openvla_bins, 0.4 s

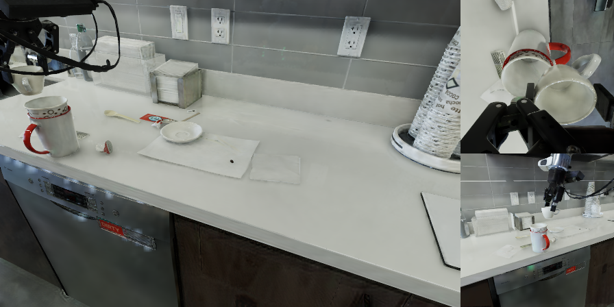R -412 -160 538, -26 75 61, -47 45 -76, 64. Camera 381, 3 -85 -53

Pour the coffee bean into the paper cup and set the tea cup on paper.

135 120 139 127 147 89 69
